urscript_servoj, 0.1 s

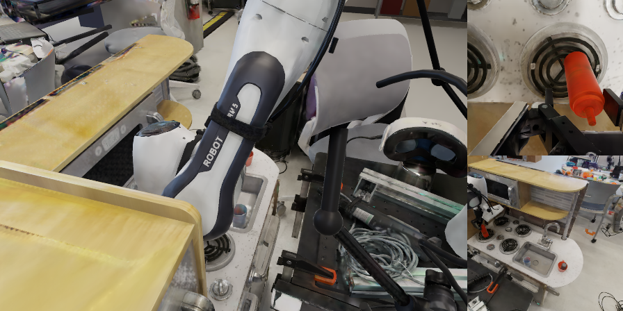R joints 8 48 12 -110 8 157 -87, 549 242 97, -7 18 -98, -99 -12 5, 56. Camera 315 546 698, 27 -76 -59, -94 -34 0
servoj([0.1470, 0.8332, 0.2176, -1.9274, 0.1355, 2.7352, -1.5127])
rq_move(91)

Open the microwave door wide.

servoj([0.1676, 0.7169, 0.2028, -2.0122, 0.1755, 2.7505, -1.4270])
rq_move(92)
